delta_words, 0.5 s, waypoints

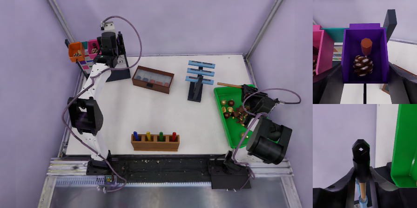R 453 809 535, 20 21 96, -5 98 -20, 22. L -243 681 720, -18 35 92, 98 1 19, 66. Camera 973, -2 88 48, 100 3 0

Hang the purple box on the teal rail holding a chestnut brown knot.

R left 3 down 1 near 3 tipnear 1 tipright 3 close 22 L tipaway 0 open 14
